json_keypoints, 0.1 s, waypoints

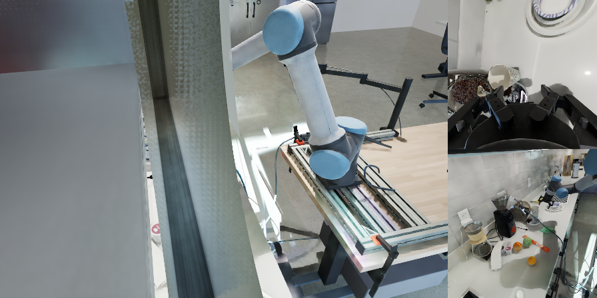R 610 -405 148, 38 -11 -92, -91 -20 -36, 85. Camera 631 762 774, -19 -79 -58, -97 24 0
{"arm": {"points": [564.6, -391.2, 257.9, 658.3, -394.3, 166.4, 562.6, -414.9, 129.1]}}

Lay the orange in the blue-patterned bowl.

{"arm": {"points": [571.8, -211.7, 289.1, 649.8, -187.9, 186.6, 561.1, -238.0, 161.2]}}
